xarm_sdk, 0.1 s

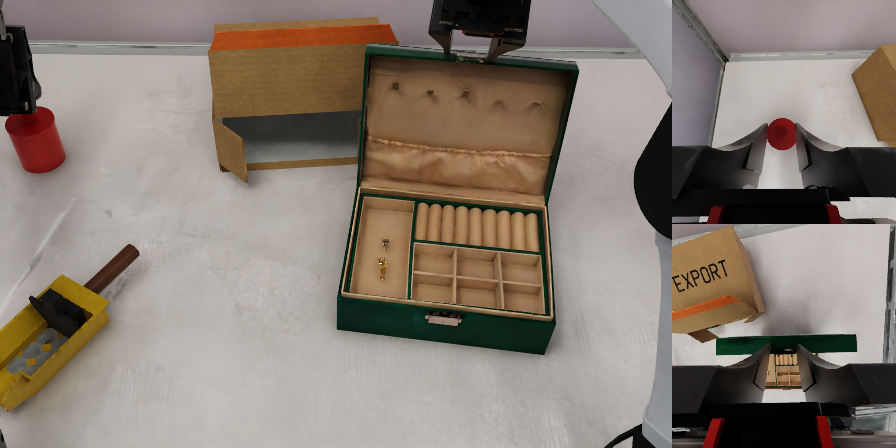R 439 -147 239, 63 -7 -77, -12 -99 -1, 41. L 510 396 120, 92 -2 -40, -3 -100 0, 39. Camera -246 -5 699, 67 0 -74, 1 -100 1
right.set_servo_cartesian([438.8, -147.3, 239.3, -179.1, -39.4, -7.7])
right.set_gripper_position(427)
left.set_servo_cartesian([509.7, 395.7, 120.4, -179.7, -66.6, -1.9])
left.set_gripper_position(407)

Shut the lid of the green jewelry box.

right.set_servo_cartesian([431.2, -149.5, 242.4, -179.2, -39.2, -8.5])
right.set_gripper_position(503)
left.set_servo_cartesian([509.7, 395.7, 120.4, -179.6, -66.7, -1.9])
left.set_gripper_position(416)
